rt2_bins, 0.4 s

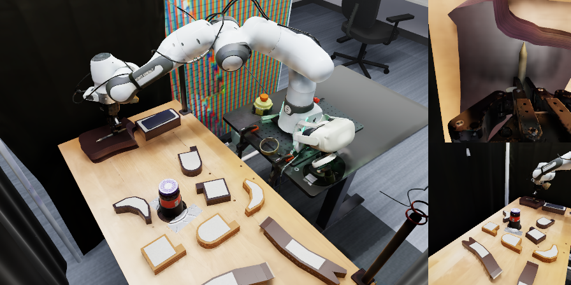R 715 -334 59, 8 1 -100, -13 99 0, 9. Camera 882 754 940, -38 -63 -68, -85 52 0

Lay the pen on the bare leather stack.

0 128 128 128 128 128 128 254
